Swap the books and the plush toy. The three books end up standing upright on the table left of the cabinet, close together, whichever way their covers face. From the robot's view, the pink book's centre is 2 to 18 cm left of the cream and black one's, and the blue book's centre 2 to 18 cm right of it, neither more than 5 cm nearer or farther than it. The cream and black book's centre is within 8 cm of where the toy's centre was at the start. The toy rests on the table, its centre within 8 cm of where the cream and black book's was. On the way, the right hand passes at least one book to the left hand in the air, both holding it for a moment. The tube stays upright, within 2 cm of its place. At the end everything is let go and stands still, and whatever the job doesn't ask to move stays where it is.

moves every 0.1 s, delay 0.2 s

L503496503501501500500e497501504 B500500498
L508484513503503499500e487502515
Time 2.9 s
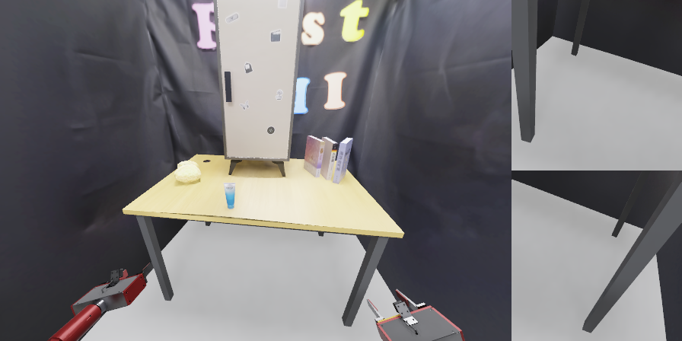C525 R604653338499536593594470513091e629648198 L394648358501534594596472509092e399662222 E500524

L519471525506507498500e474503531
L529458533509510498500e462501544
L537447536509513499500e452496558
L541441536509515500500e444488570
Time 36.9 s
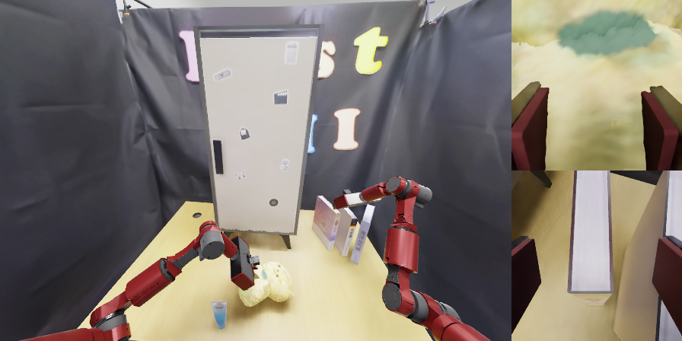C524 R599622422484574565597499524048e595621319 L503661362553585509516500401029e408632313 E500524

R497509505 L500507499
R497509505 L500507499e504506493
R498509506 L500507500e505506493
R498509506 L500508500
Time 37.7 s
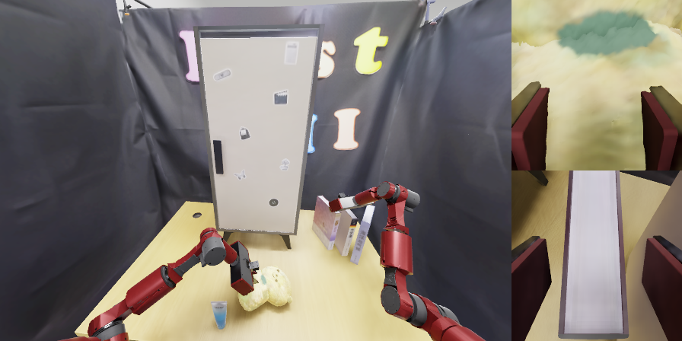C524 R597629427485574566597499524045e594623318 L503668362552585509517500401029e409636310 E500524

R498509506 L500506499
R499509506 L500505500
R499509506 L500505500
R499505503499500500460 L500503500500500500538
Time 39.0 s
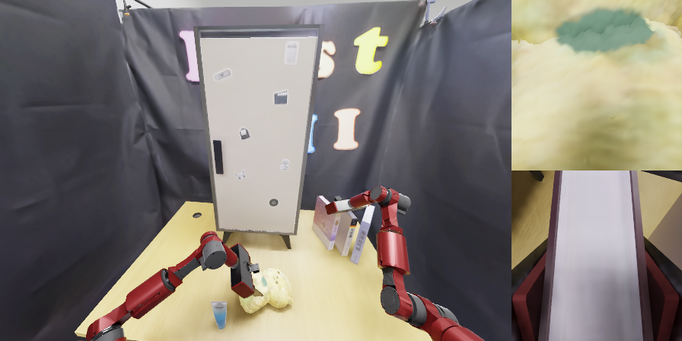C524 R596635430485575564597499524029e594622318 L502670362553585509516500401093e408637308 E500524

R499486494 L497486500e503498501
R499487495 L496487499
R498487495 L496486499
R498486494 L496486500
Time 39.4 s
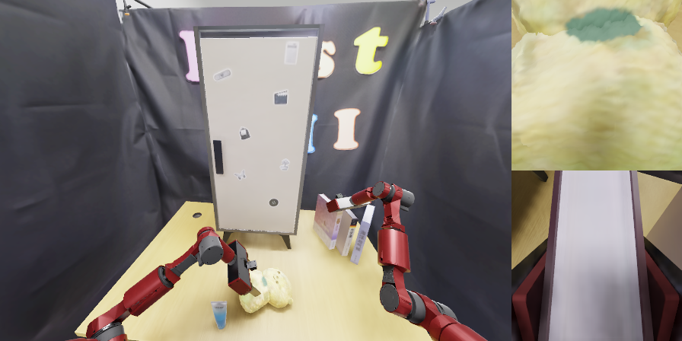C524 R595630428485575564597499524029e593621319 L500665362552585509516500401093e408636309 E500524

R499487494 L497487500
R499487495 L497487500
R499491497 L498491500
R500496500 L500497500
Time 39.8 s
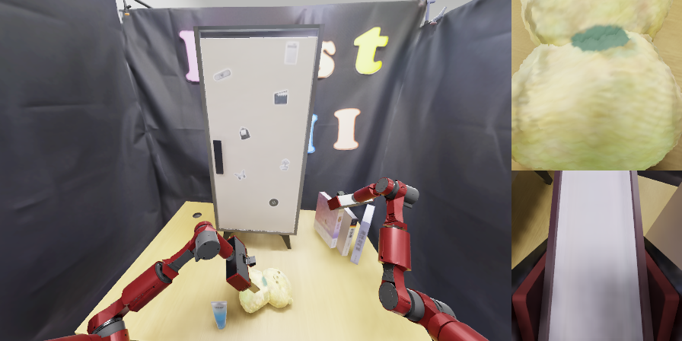C524 R595625425485575564597499524029e593621319 L499659361553585509516500401093e408634311 E500524

R500499500
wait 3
L499496501e499497502
L496484503499500498500e493491509
L492468504499501497500e486482516
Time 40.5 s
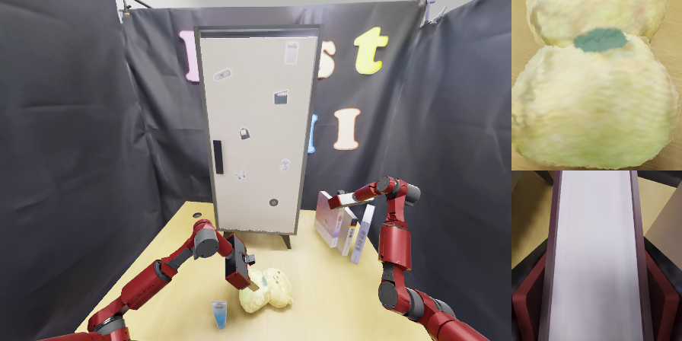C524 R595624425485575564597499524029e593620320 L499658361553585509516500401093e407633312 E500524

L488454505500503496500e480474523
L485443504500504495500e475466526
L482434499500505495500e471459528
L479427493501506496500e468452527
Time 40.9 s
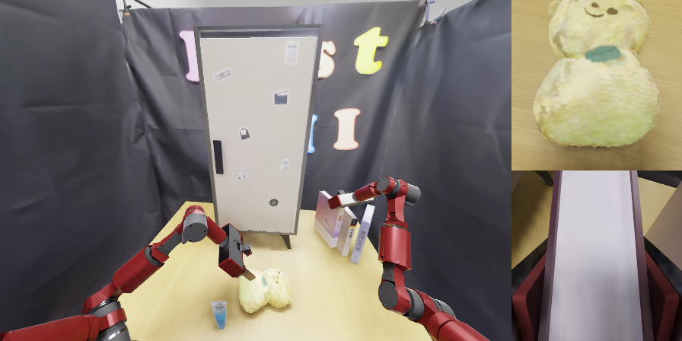C524 R595624425485575564597499524029e593620320 L495639363558581506513498401093e399622320 E500524

L476424487501506496500e467448525
L475425480501507497500e466447520
L474430475501507498500e468446515
L474437471502507499500e469449510
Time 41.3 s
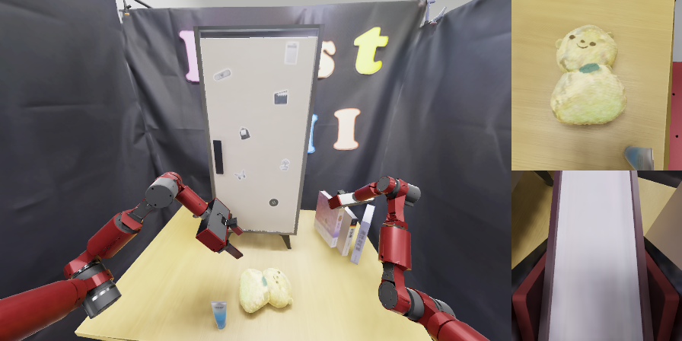C524 R595624425485575564597499524029e593620320 L485608357563577500503497400093e386602330 E500524

L476446471502507500500e473454506
L479457473501506500500e478461503
L483469478501504500500e483471501
L490483487e491483500
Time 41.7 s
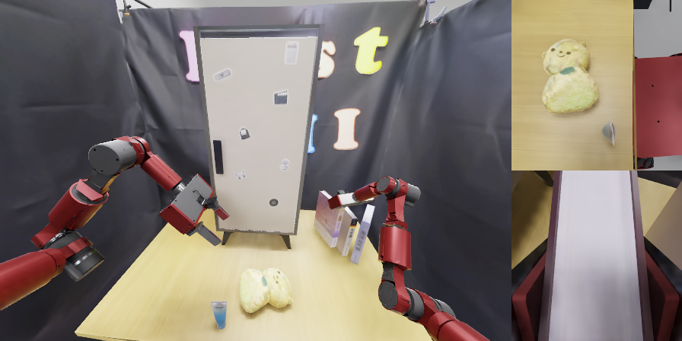C524 R595624425485575564597499524029e593620320 L475584344564577494493499400093e376584334 E500524

L497493496e497493500
hold
hold
hold
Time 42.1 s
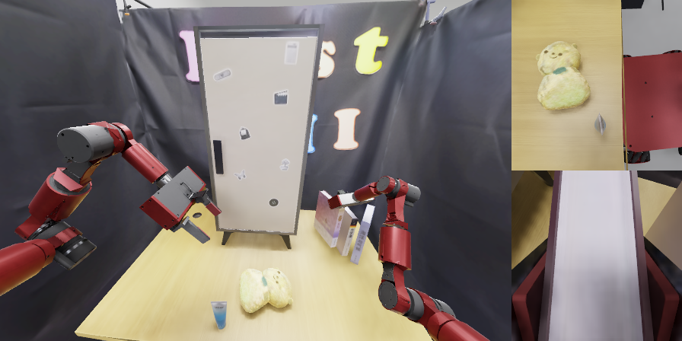C524 R595624425485575564597499524029e593620319 L472580341564577494491500400093e372578334 E500524

hold
R498496496500499501490e502500499
R492486484501496503490e506504498
R484476467502491504490e510508495
R477472451502487503490e514510493
R472474439502484501490e516511492
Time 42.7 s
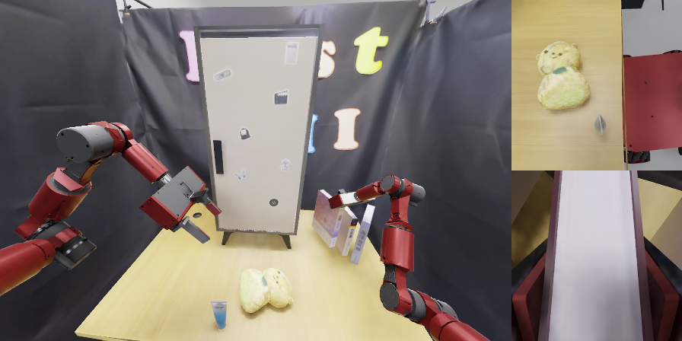C524 R590618417477573564595503531029e595622318 L472580341564577494491500400093e372578334 E500524

R472481431501482498490e516511491
R476489432500482496490e515510492
R483496443500485495490e512508493
R491500465500491496490e508505495
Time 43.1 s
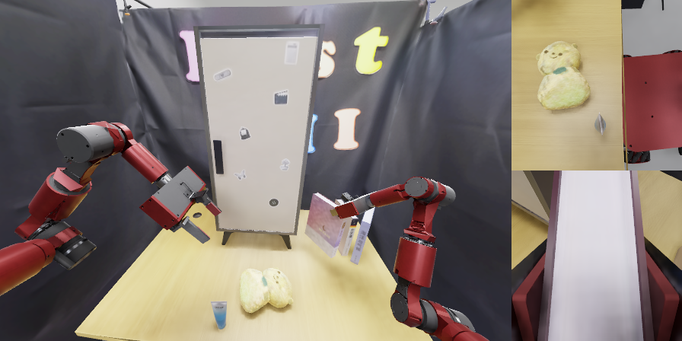C524 R578609389462573557584500555029e601626315 L472580341564577494491500400093e372578334 E500524

R497501487500496498490e503502498
R500500498
hold
hold
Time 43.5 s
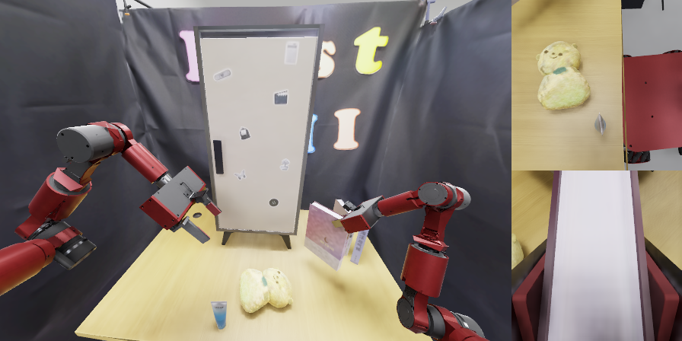C524 R575610380460574554579498562029e602628314 L472580341564577494491500400093e372578335 E500524

hold
R478496497500495501490e491498502
R424487484500481503490e469491509
R369475462500466503490e444481514
R343468434500457502490e429473513
R410480455500475501490e458483506
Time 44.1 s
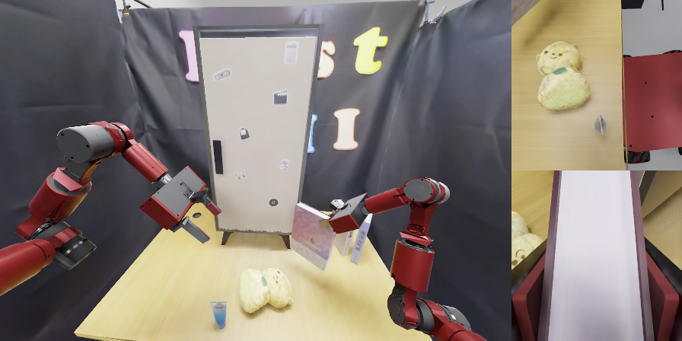C524 R545604373445573540559500581029e592624316 L472580341564577494491500400093e372578334 E500524

R424483447500476499490e460483502
R409482425500469498490e450477500
R435486438500476498490e462482498
R477495476500491499490e485492499
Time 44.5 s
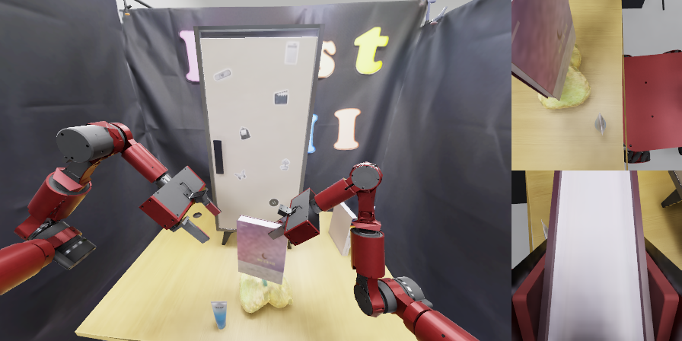C524 R501596345433574511516500599029e573616319 L472580341564577494492500400093e372578334 E500524

R496499496
hold
hold
hold
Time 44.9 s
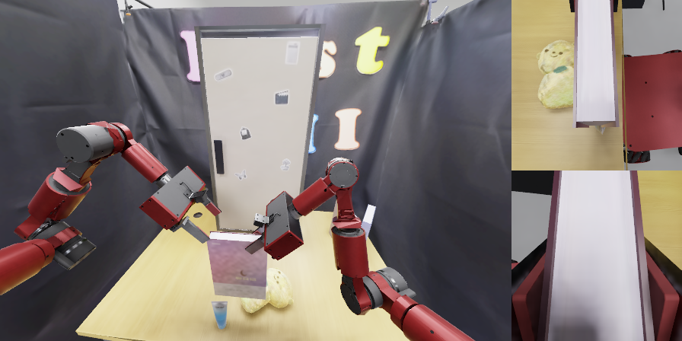C524 R496595339433574506509500600029e566613319 L472580341564577494492500400093e372578334 E500524

L502504500500500500472
L504509500500500500472
L505511499500500500492e513517501
Re490501495 L505511499e516520501
Re488501494 L506510499
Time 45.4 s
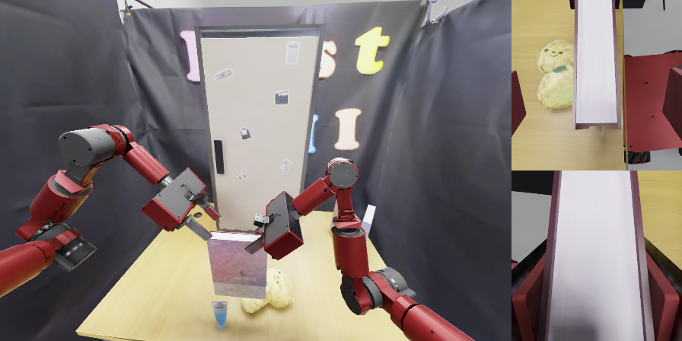C524 R496595339433574506509500600029e565613319 L473582341564577494492499400067e372580334 E500524

L506510500500499500500
L506510500
L506510499e513516499
L506510499e515518499
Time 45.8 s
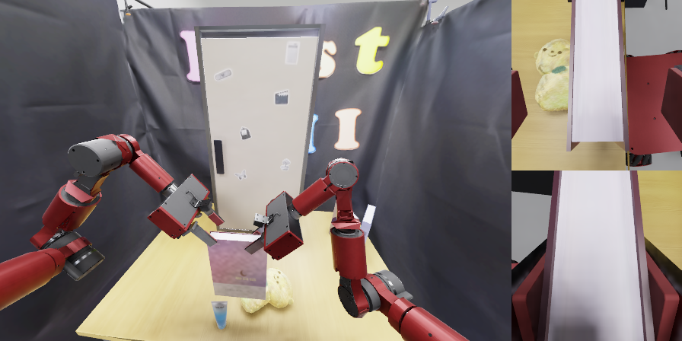C524 R495595339433574506509500600029e563613318 L475586341564577495493500400066e377587334 E500524

Re488501493 L506510499500499500500
Re487501493 L506510500
L506510500
L506510499500500500481
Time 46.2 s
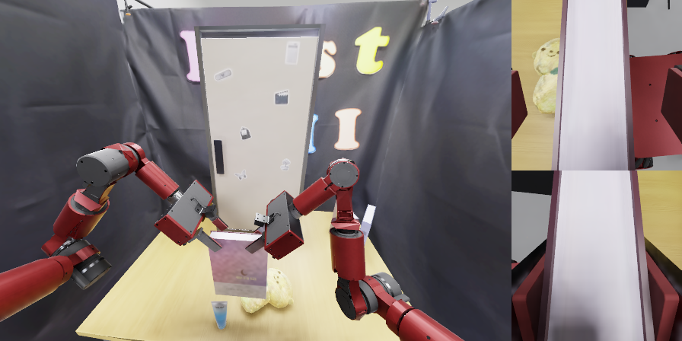C524 R496595339433574506509500600029e561613317 L478592341564577496494500400066e381593333 E500524

L506510499500500500481e510513498
L503506500500500500494e510510498
Re490500495 L501501499499500500460
Re491500495 L500499500500500500460
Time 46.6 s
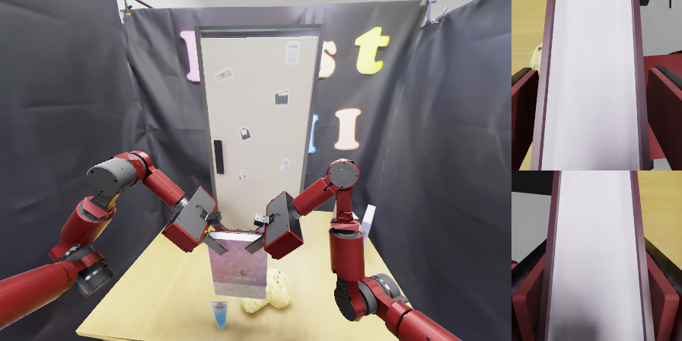C524 R496595339433574506509500600029e560614316 L480596340563577495494499400048e383597333 E500524

L500500500500500500472
L500500500500500500472
L500500500500500500472
hold
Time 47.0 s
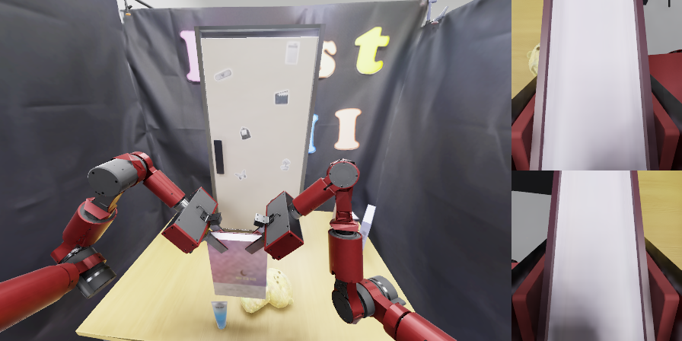C524 R496595339433574506508499600029e559614315 L480596340563577495493500400030e384597333 E500524

hold
hold
hold
R500499500500500500523
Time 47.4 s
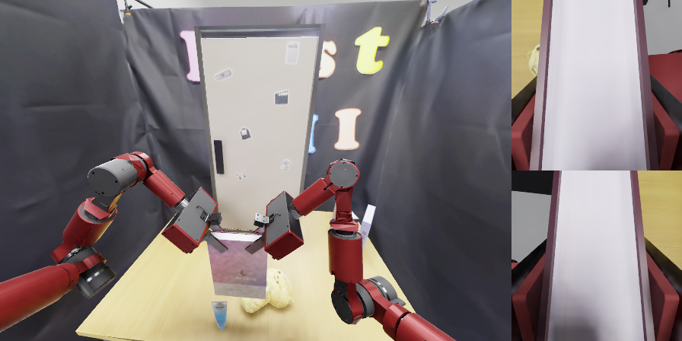C524 R496595339433574506508500600029e558614315 L480596340563577495493500400030e384598333 E500524

R500499500500500500523
R500500500501499500513
hold
hold
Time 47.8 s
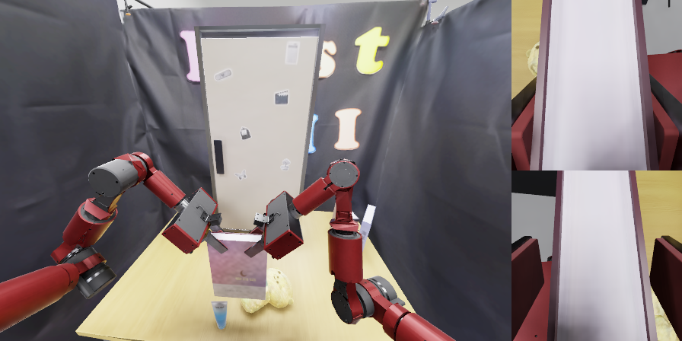C524 R496594339433574506509500600052e558614315 L480596340563578495493499400029e384598333 E500524

hold
R505497499500500500510 L496496500
R510494499500500500510 L491493501
R510493500 L489493501
R510493500 L489493501
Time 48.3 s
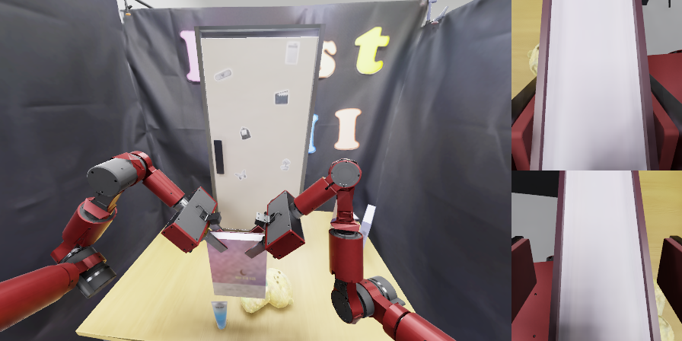C524 R497593339433574506509500600062e558613315 L479595340563577495493499400029e383597333 E500524

R511493499 L489493501
R511493499e497495501 L489493501e498500499
R511493500e496494501 L489493501e500501499
R510493499 L489494501
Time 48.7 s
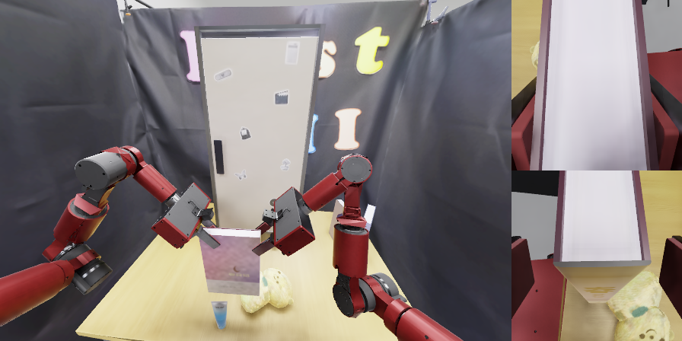C524 R502590339433574506509500600062e559611317 L473592341563578496494500400029e380595332 E500524

R506496500 L494496500
L499499500
L500500500
hold
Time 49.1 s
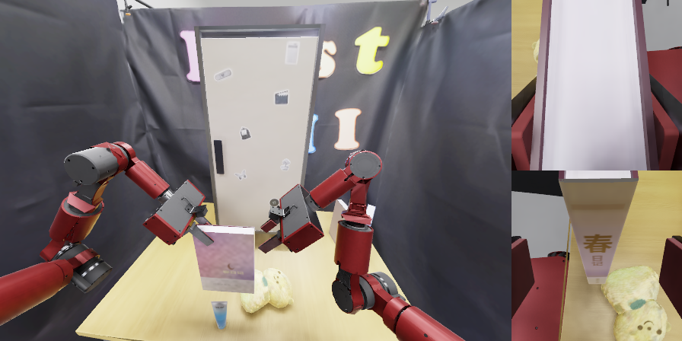C524 R505588339433574506509500600062e559610317 L471590341563577495493500400029e379595332 E500524

L497500507499496499490e497501499
L487503529498488498490e489507494
L471509556498477497490e480515488
L450516576498467496490e472521482
L426524586497461497490e465525476
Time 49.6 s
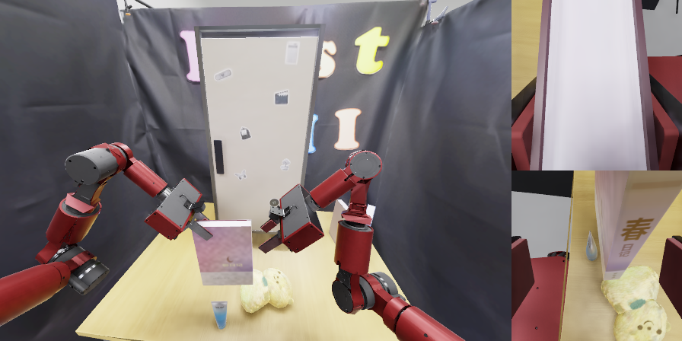C524 R505588339433574506509500600062e559610317 L465592354566575506511498401029e374599329 E500524

L403531587497457498490e462524471
L383535579498456500490e462523468
L370537563499457503490e463520467
L371533544499461504490e467515468
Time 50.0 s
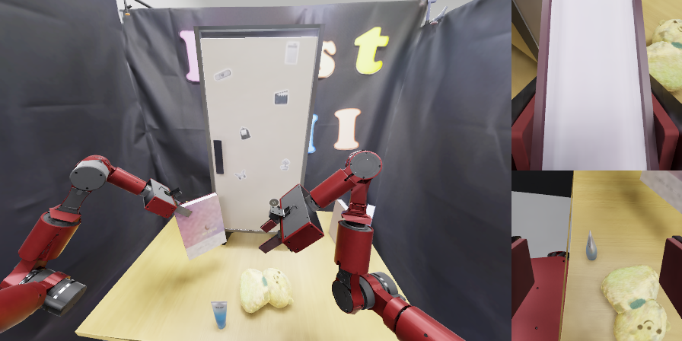C524 R505588339433574506509500600062e559610317 L432602387556574538562494422029e362607320 E500524

L383527526499467505490e473511472
L409519512500475504490e479508478
L446511504500486503490e488505486
L480504501500495502490e495501495
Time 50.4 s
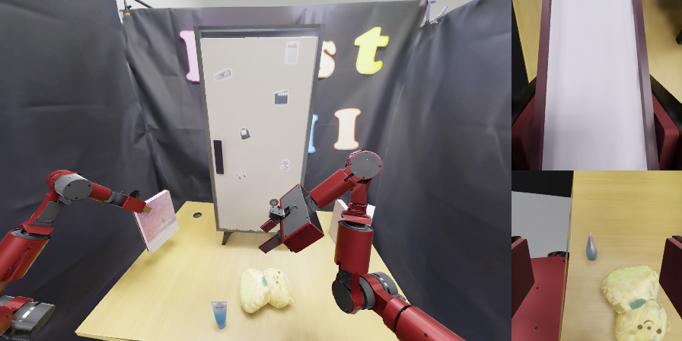C524 R505588339433574506509500600062e559610317 L380615405523577560594498466029e349613308 E500524

L496500500
hold
hold
hold
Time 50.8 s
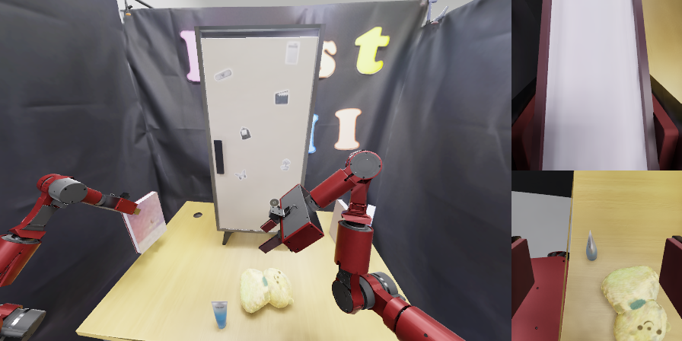C524 R505588339433574506509500600062e560610318 L371617405517577561596500474029e346614305 E500524

hold
R505502511499505500500e505501502
R520510543495518500500e521505506
R546522581492533500500e541511510
R580535609491545499500e558515511
R617546619492553497500e569516508
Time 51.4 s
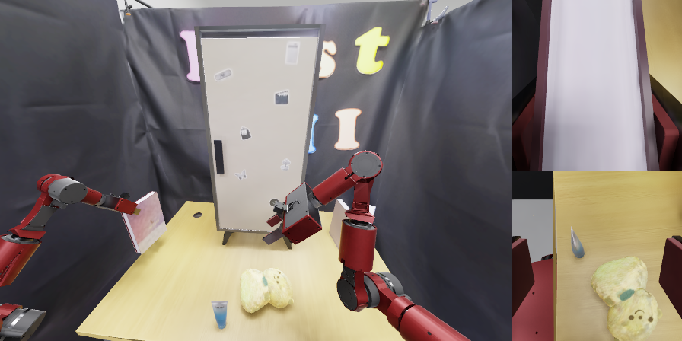C524 R514593357436574519535506594062e568612320 L371617405517577561596500474029e346614305 E500524

R575528566496530497500e541509503
R592530557497531496500e544507500
R645543574497546493500e563510497
R600529543498529494500e542506497
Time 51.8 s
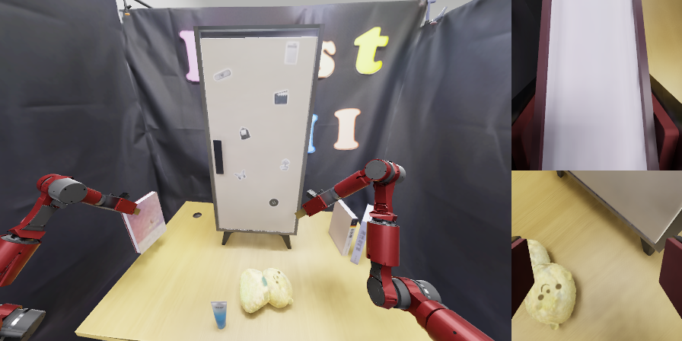C524 R555608395459579546582510556062e590617322 L371617405517577561596500474029e346614305 E500524

R591522525499523494500e535504495
R613525525499529493500e541504493
R587517513499521494500e532502494
R533506503500507497500e512501497
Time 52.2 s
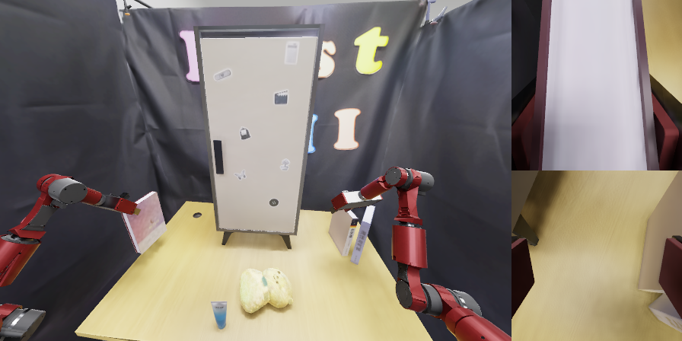C524 R605621411492583556599502512062e607619320 L371617405517577561596500474029e346614305 E500524

R506501500
hold
hold
hold
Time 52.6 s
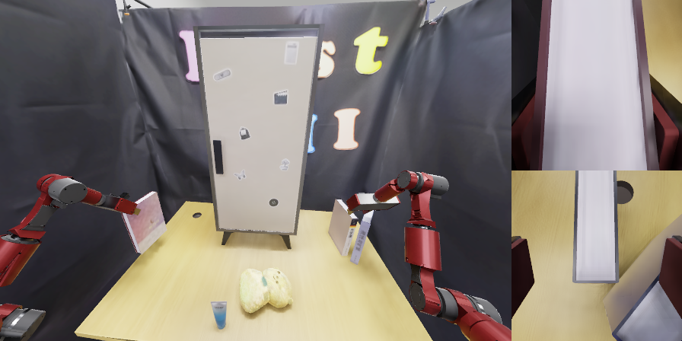C524 R613622412498583556600499505062e613620319 L371617405517577561596500474029e346615305 E500524

R499500500500500500483 L500505500
R500500500500500500483 L500510500
R500504504500500500495 L501512500
R500508508 L500512500
R500509508 L500512500
